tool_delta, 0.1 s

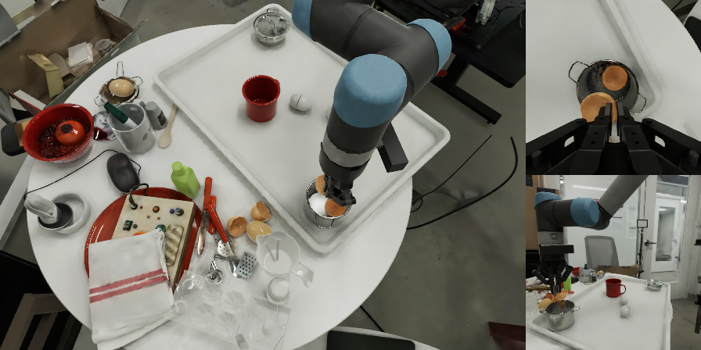R 122 602 278, 0 100 0, 20 0 -98, 5. Camera 739, -1 89 45, 100 1 0

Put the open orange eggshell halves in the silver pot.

R501497534500500500495
